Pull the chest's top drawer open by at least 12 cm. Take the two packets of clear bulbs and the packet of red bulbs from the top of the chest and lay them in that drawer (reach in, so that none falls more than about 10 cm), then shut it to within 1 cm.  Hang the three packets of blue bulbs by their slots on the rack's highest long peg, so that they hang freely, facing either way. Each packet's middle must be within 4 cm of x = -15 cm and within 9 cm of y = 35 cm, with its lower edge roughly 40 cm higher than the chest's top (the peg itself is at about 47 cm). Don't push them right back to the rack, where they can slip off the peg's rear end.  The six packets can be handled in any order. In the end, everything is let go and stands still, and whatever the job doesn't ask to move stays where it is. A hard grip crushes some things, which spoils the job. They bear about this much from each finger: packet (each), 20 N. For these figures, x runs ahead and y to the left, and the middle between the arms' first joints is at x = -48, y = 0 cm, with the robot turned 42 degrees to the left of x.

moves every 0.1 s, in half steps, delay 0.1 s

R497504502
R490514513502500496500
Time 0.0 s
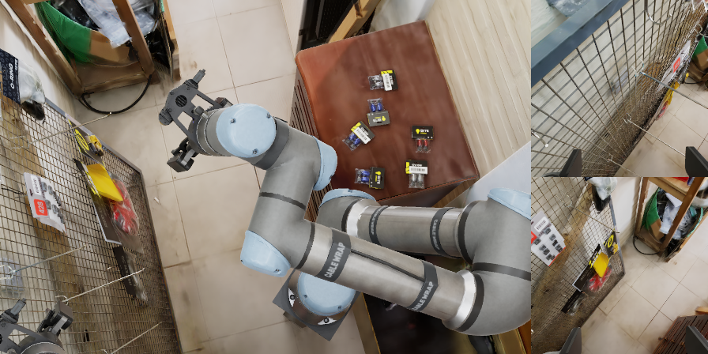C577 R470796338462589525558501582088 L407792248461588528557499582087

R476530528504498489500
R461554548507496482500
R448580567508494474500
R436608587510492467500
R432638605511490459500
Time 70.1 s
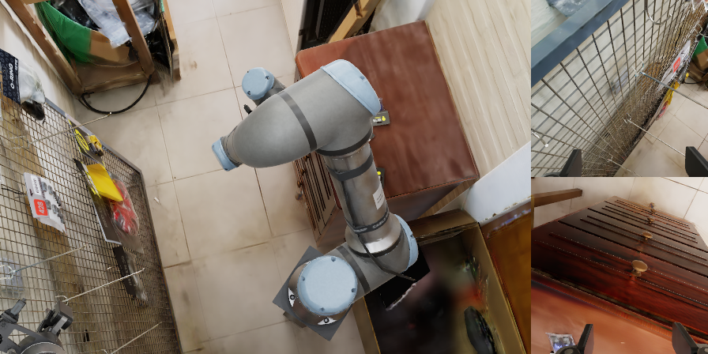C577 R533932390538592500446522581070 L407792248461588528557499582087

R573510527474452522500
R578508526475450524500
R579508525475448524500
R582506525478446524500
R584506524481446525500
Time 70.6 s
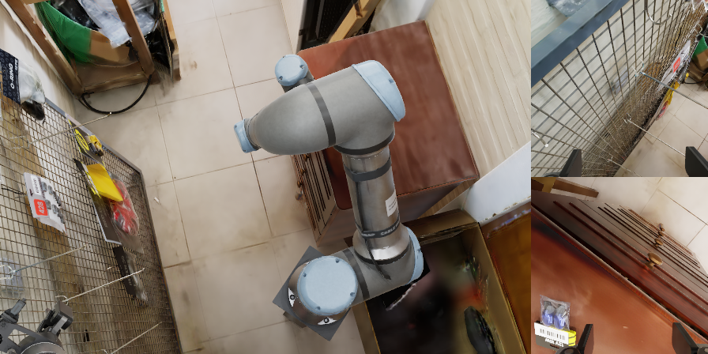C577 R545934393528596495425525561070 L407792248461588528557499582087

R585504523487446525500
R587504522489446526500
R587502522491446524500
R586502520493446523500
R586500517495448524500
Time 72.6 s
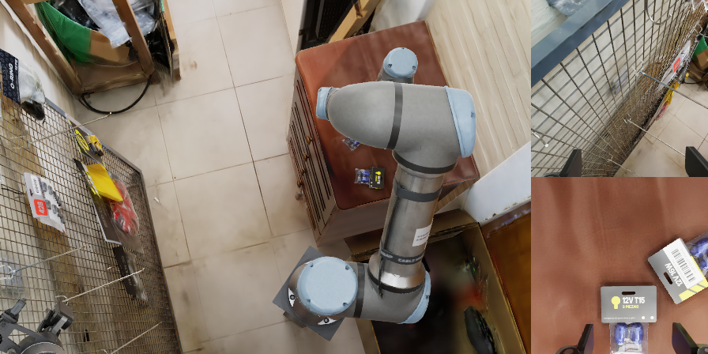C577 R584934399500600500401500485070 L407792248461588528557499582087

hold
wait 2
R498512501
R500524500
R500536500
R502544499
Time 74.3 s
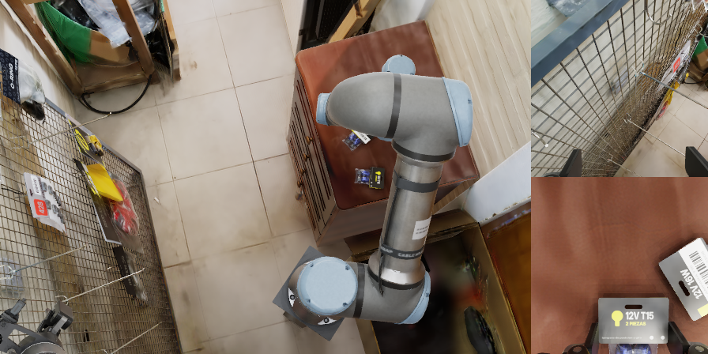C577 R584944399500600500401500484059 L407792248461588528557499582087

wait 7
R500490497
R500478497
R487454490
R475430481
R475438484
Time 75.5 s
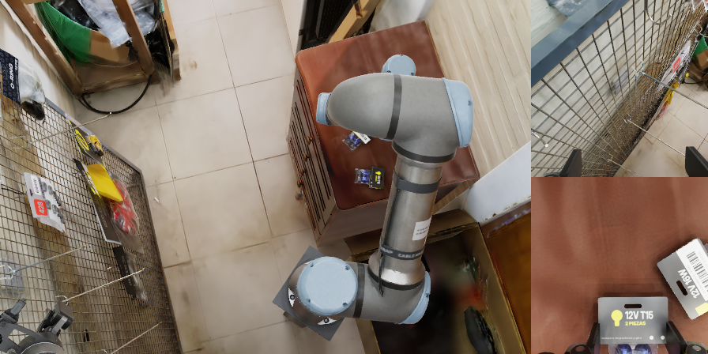C577 R584942399500600500401500485058 L407792248461588528557499582087

R479454486
R487472493
R494486495
R496492498
R499494498
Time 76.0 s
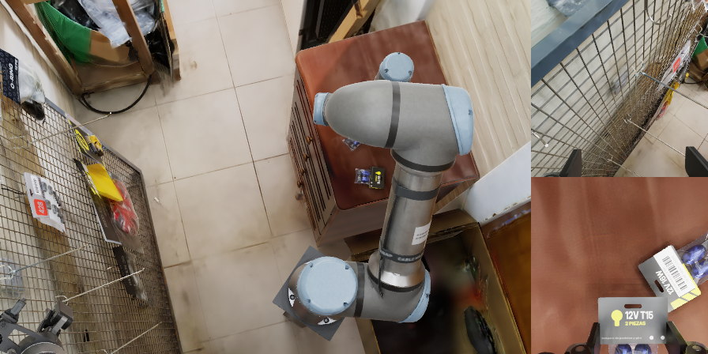C577 R581935397500600500401500485058 L407792248461588528557499582087

R499496498
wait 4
R498500501
R491496504
R480490510503502500500
R466482518503506500500
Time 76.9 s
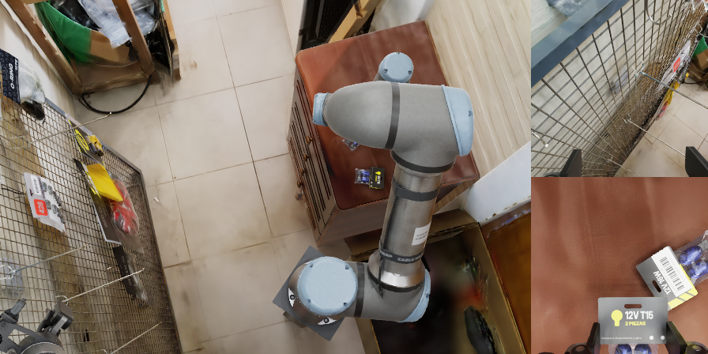C577 R581935397500600500401500484058 L407792248461588528557499582087

R451472525504510502500
R435462530504512502500
R418454535505516504500
R402444537507518502500
R386436539508520504500
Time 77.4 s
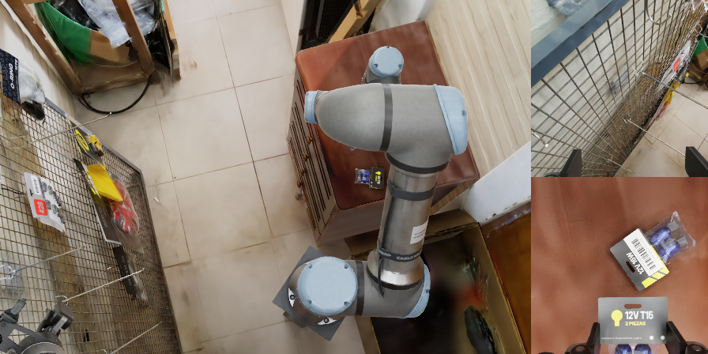C577 R573930401500600502401500489058 L407792248461588528557499582087

R372428540509524506500
R356420539509526508500
R343414535509528508500
R328408529509530511500
R316402520510530513500
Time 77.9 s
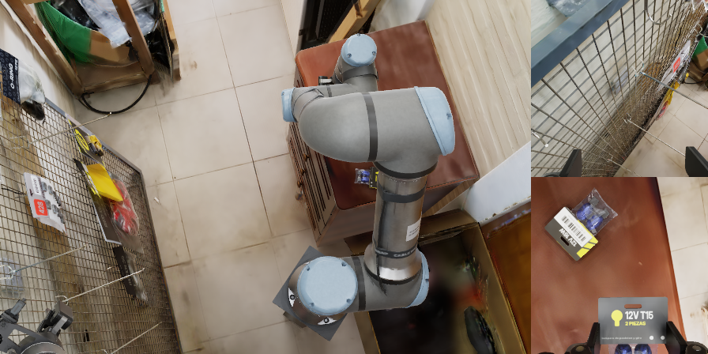C577 R554919407497600507400497502058 L407792248461588528557499582087

R305396511508532514500
R296392500508534517500
R289388488506536518500
R282384475503536520500
R278382461503538523500
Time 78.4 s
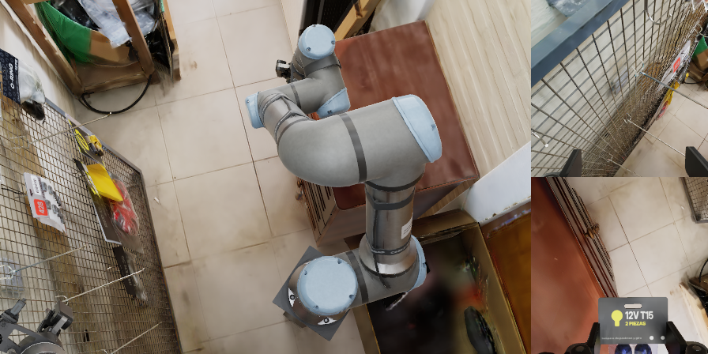C577 R524903409492599512402489519058 L407792248461588528557499582087

R277380446501538524500
R277378429499538526500
R333406439497528520500
R334406428496528521500
R336404414494530522500
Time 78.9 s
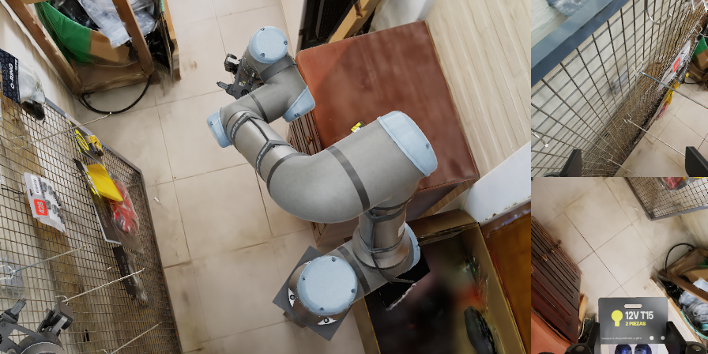C577 R492886401483597515409478536058 L407792248461588528557499582087

R324394395491532524500
R317386376488536527500
R317382360485536529500
R324382345482536529500
R335382334479536529500
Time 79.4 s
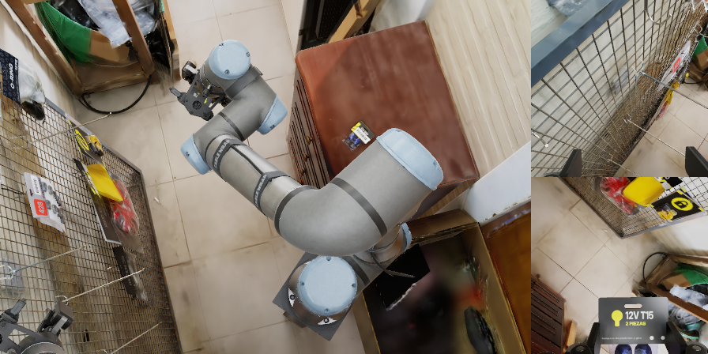C577 R466870386473595515420469552058 L407792248461588528557499582087

R347384327476536528500
R363388321474534525500
R377392317471532525500
R393396315470532523500
R408400314469530522500
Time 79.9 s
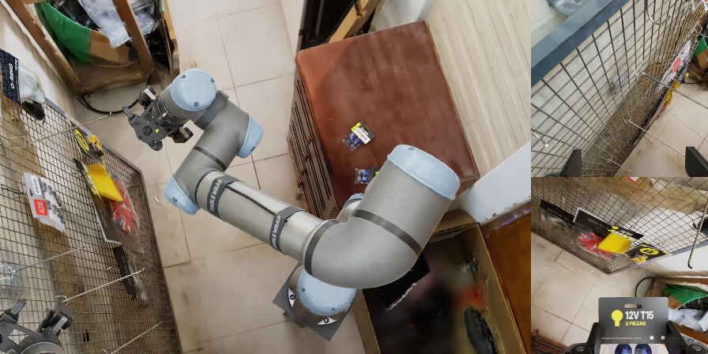C577 R443853360462592510436466569058 L407792248461588528557499582087

R423404314467528520500
R436410317466528518500
R449416322465526517500
R460420329464524515500
R472426338464522512500
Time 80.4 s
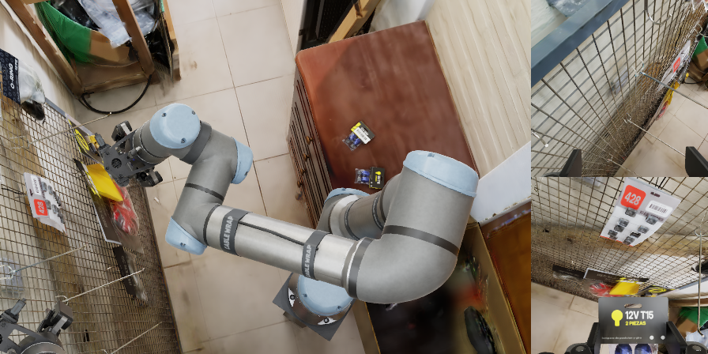C577 R431838333453588501451473583058 L407792248461588528557499582087

R482432348464520510500
R489438357468518507500
R495444368469516506500
R502450380471514505500
R504454394472514503500
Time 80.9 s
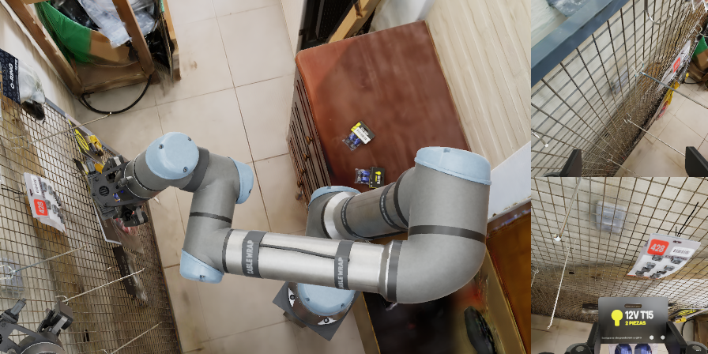C577 R428828310448585491461486591058 L407792248461588528557499582087

R507460407476512501500
R508466421478510501500
R507474434483508501500
R508480448486506501500
R506486462490504500500
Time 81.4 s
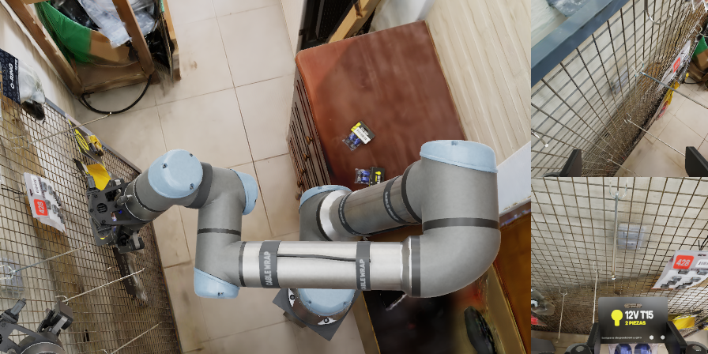C577 R429822296446583484467497594058 L407792248461588528557499582087

R505492476493502500500
R502496486
R501498492
R499500496
hold
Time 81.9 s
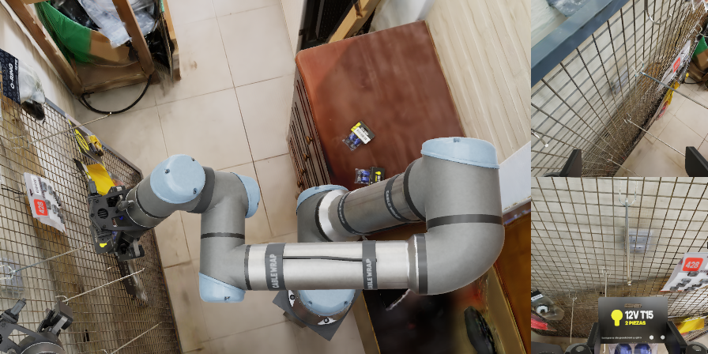C577 R429821293445582482468500595058 L407792248461588528557499582087

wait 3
R490506497
R480510493
R470512490
R461514489
R460514490
R467512493
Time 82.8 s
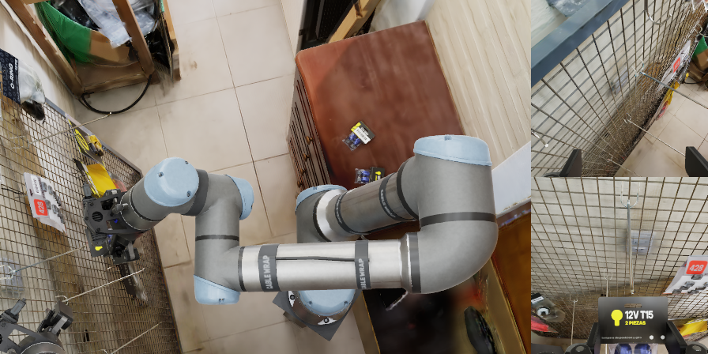C577 R426822291446582481468501595058 L407792248461588528557499582087

R476514495
R485514497
R489516499
R492518499499500506500
R494518499497500510500
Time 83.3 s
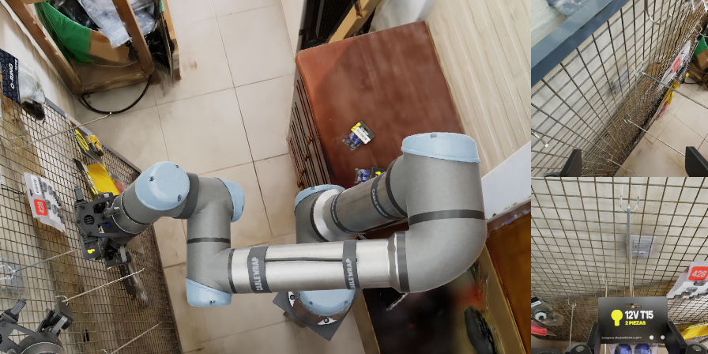C577 R423824290445582481468501595058 L407792248461588528557499582087

R493518498495500516500
R493516498493500520500
R492514499491502527500
R489514499489502531500
R489512499488502534500
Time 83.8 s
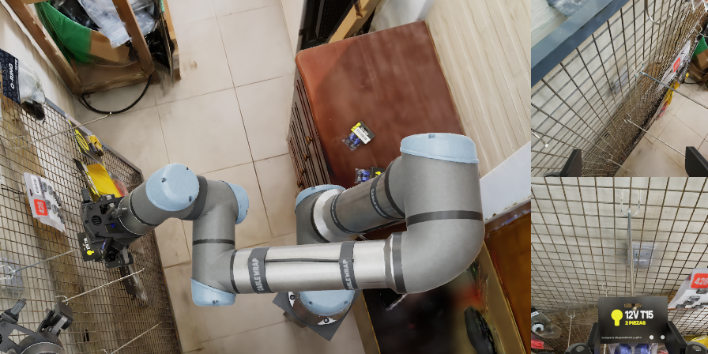C577 R421827290438576479468500595058 L407792248461588528557499582087

R486512498488500537500
R486510498488500537500
R485508497490500536500
R479508496488500537500
R475508494489500539500
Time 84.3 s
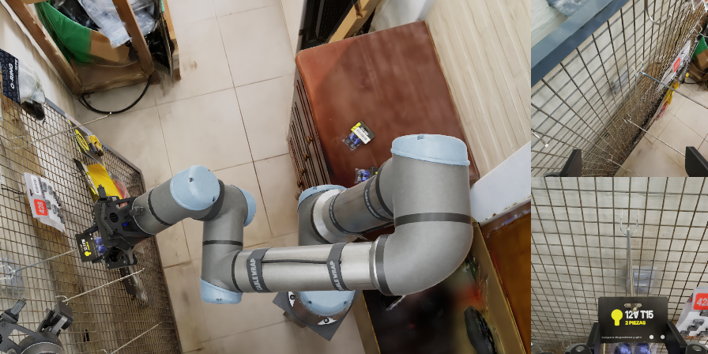C577 R419829289425562475468500595058 L407792248461588528557499582087

R477506493490500533500
R475506494490500530500
R475504494492500526500
R475504494493500523500
R475504494491502522500
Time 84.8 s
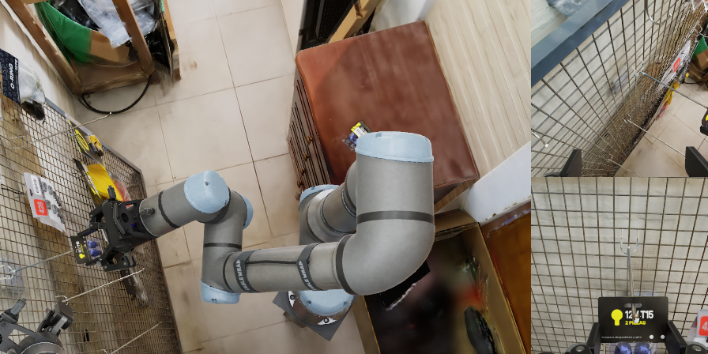C577 R415830288416547472468500595058 L407792248461588528557499582087

R477504493493502520500
R478504494493502518500
R482504493495500516500
R484502495495500514500
R484502495497500512500
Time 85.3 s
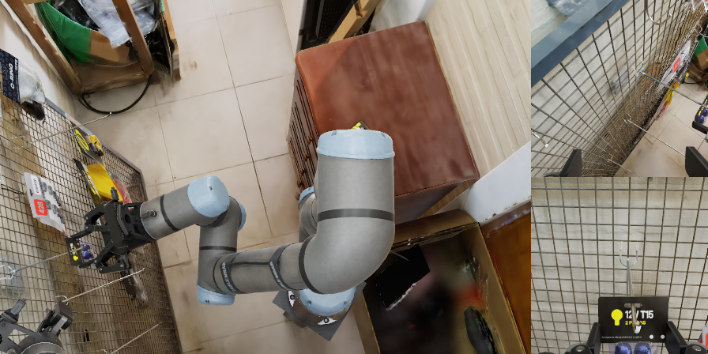C577 R412830287412537471468500595058 L407792248461588528557499582087

R485502497497500512500
R486502495496500511500
R486502495497500510500
R488502497497500510500
R488500497497500510500
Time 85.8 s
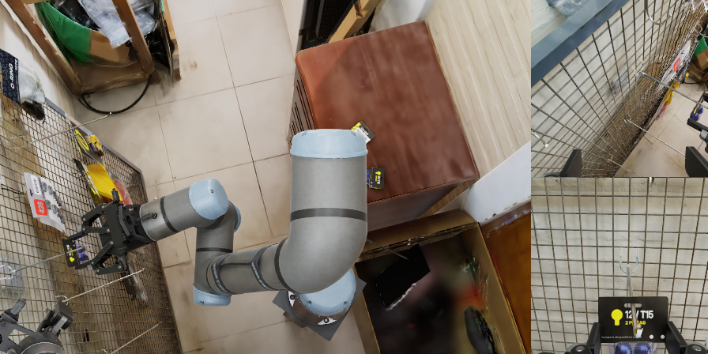C577 R409831286410531470468500595058 L407792248461588528557499582087

R489500499498500507500
R490500497498500507500
R490500497498500507500
R490500497498500507500
R490500497498500507500
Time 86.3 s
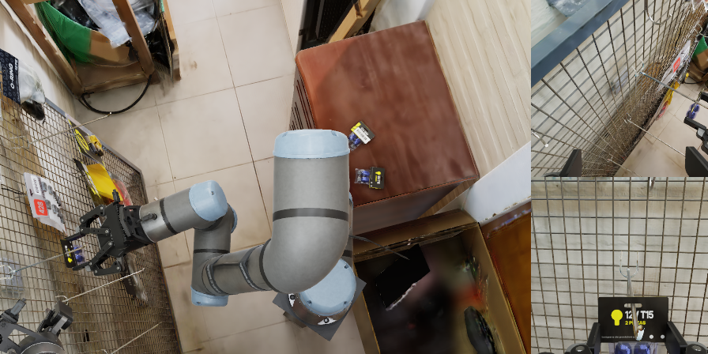C577 R408831286409527469468500595058 L407792248461588528557499582087

R490500497498500507500
R490500497498500507500
R490500497498500507500
R490500497498500507500
R490500497498500507500
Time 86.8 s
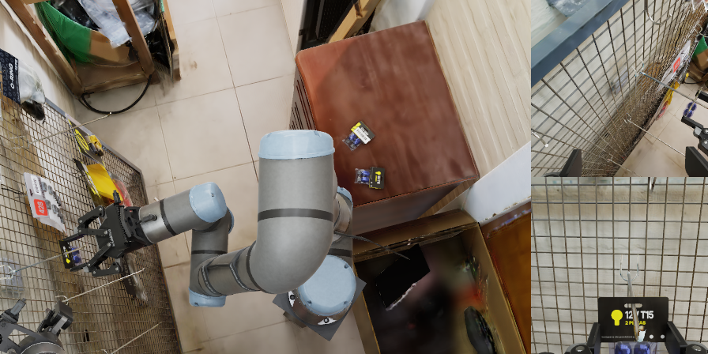C577 R407831285408523469468500595058 L407792248461588528557499582087

R492500499
R494500499
R496498501
hold
hold
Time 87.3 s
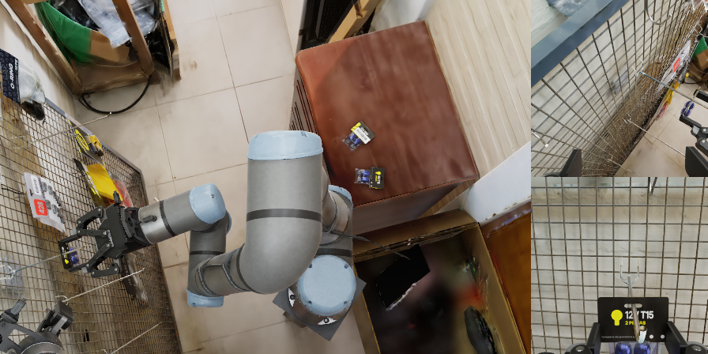C577 R406832285407521469468500595058 L407792248461588528557499582087

hold
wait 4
R500502500502500499512
R500502500502500499512
R500500500500500500512
R500500500500500500512
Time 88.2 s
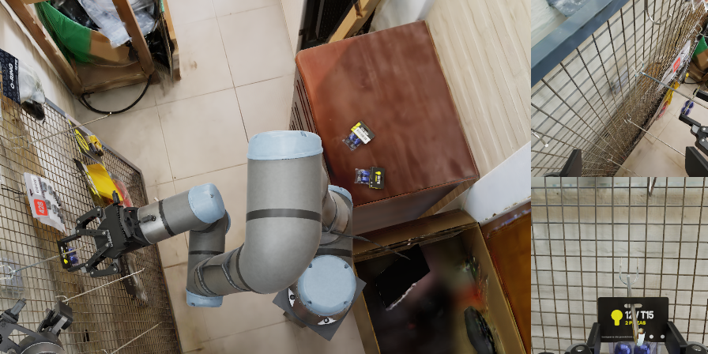C577 R406831285407521469468500595062 L407792248461588528557499582087

hold
hold
hold
hold
hold
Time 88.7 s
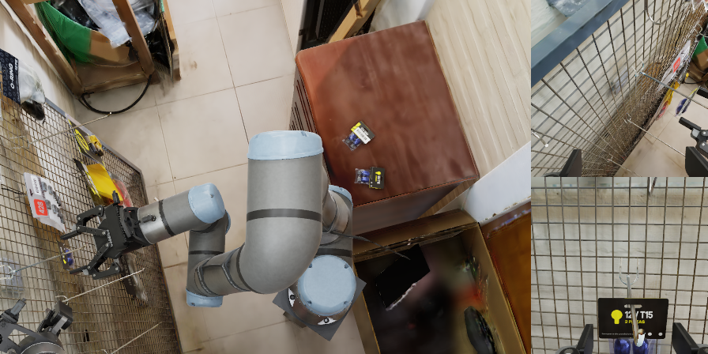C577 R406831285407521469468500595070 L407792248461588528557499582087

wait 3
R536476510506500485500
R570450522510500470500
R604426534516500455500
R630412542519500445500
R610430535514500456500
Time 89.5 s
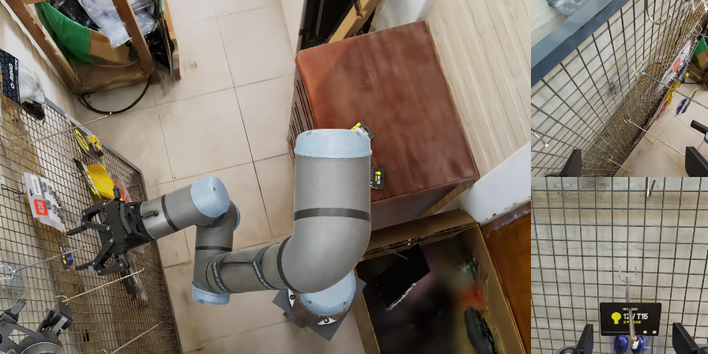C577 R411826287410531470468500595070 L407792248461588528557499582087

R584448524511500469500
R559466515507500480500
R534480509504500489500
R518490504
R508494501
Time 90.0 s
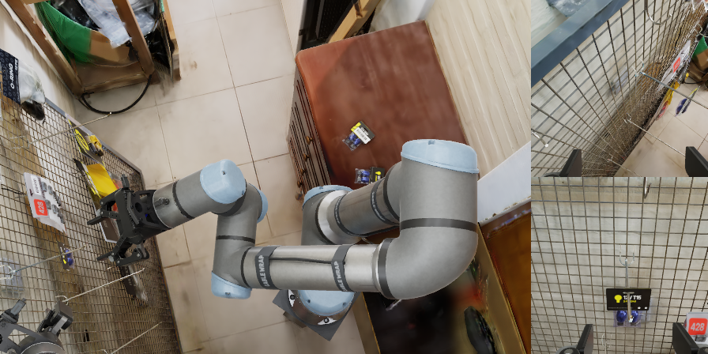C577 R423819291416546472468500595070 L407792248461588528557499582087

R504496502
hold
hold
hold
hold
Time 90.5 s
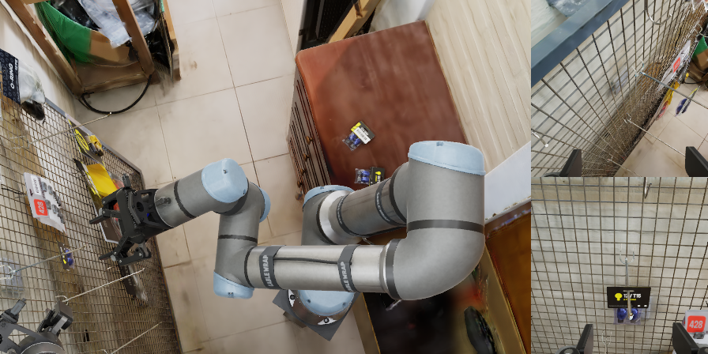C577 R424819291416547472468500595070 L407792248461588528557499582087

R497506510499502498500
R495520536495512494500
R492544579491526484500
R497572634483544475500
R507604691476564465500
R530636747468582459500
R530614704473570465500
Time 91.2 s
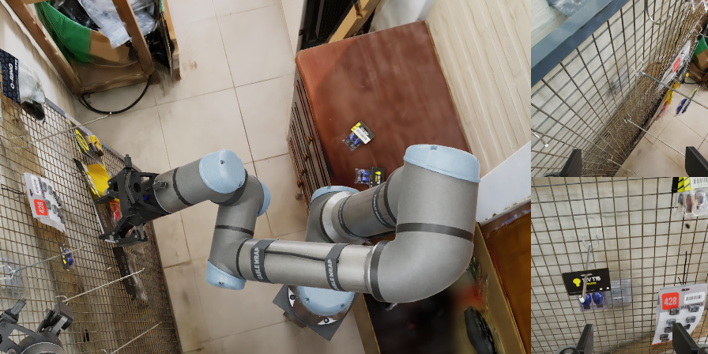C577 R423826305417554483485508599070 L407792248461588528557499582087

R561636738466582463500
R553602674474562472500
R591632718467578467500
R576602666475560474500
R625638712466582468500
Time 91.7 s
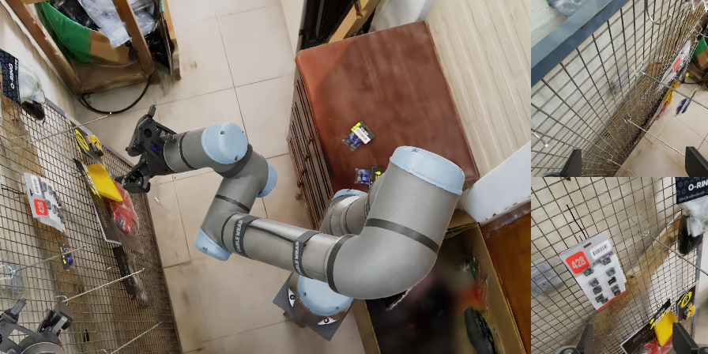C577 R430845338426567505526522594070 L407792248461588528557499582087

R604608662473564475500
R662646701464588470500
R631614652471568479500
R695652683462592474500
R657618636471570479500
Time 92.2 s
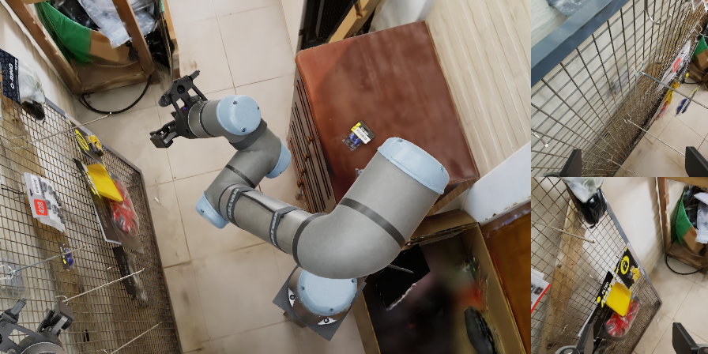C577 R449863366441579519563529572070 L407792248461588528557499582087

R726656657461592475500
R680620614470572480500
R748654620462594476500
R696618584471572482500
R759650581461592479500
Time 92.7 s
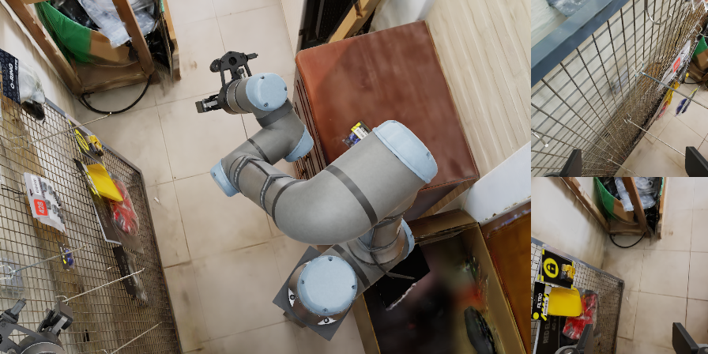C577 R478883387461589525589530534070 L407792248461588528557499582087

R701616555471570485500
R757644543464588482500
R698610525473568488500
R747632507466584486500
R687600498474564489500
